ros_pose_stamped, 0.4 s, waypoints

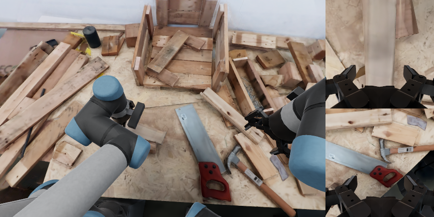R 326 -225 309, -2 3 -100, -66 -75 -1, 85. L 373 226 119, 0 -1 -100, -98 18 0, 85. Camera 142 37 817, 42 7 -90, 16 -99 0
right_pose: {position: {x: 0.3256, y: -0.2255, z: 0.3093}, orientation: {x: -0.936, y: 0.352, z: 0.013, w: 0.009}}
right_gripper: {position: 0.0849}
left_pose: {position: {x: 0.3734, y: 0.2257, z: 0.1186}, orientation: {x: 0.641, y: -0.768, z: 0.002, w: 0.002}}
left_gripper: {position: 0.0849}

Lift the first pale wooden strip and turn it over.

right_pose: {position: {x: 0.3255, y: -0.2254, z: 0.3092}, orientation: {x: -0.936, y: 0.352, z: 0.014, w: 0.009}}
left_pose: {position: {x: 0.3747, y: 0.2263, z: 0.0900}, orientation: {x: 0.641, y: -0.767, z: 0.001, w: 0.002}}
